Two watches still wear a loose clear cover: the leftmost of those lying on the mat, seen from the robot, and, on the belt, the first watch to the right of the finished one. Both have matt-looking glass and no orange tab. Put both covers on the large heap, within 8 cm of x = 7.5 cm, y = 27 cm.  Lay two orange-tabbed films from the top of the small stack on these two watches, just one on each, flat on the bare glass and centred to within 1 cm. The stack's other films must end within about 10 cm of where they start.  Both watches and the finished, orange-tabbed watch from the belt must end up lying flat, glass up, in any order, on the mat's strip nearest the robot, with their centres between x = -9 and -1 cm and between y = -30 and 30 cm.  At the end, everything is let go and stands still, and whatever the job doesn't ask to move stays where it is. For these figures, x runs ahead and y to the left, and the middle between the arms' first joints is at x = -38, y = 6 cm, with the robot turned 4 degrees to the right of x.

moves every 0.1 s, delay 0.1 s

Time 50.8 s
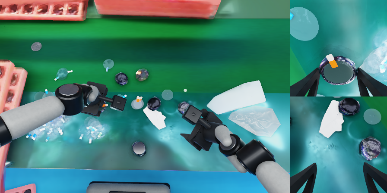C571 R532683287448579532552500585068e575590202 L455693305500600498475498403053e411594246

L511496479502511499500
L511496479502511499500
L512496476502513499500
L514497474502514499500
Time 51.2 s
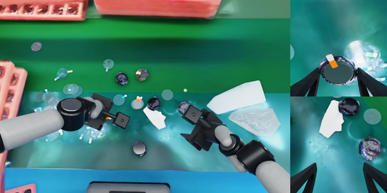C571 R532683287448579532552500585068e575590202 L460692292499600497458497409053e408589244

L514496476502515499500
L513496475503515500500
L513497476502514500500
L514500478502513499500
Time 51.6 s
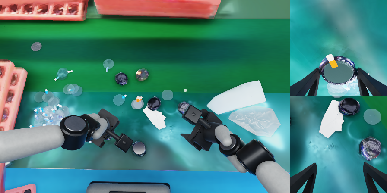C571 R532683287448579532552500585068e575590202 L464692281499600497443497418053e407587243

L513502482502512499500
L513503483502510499500
L511502488502508499500e499503500
L510503493502507498500e500505501
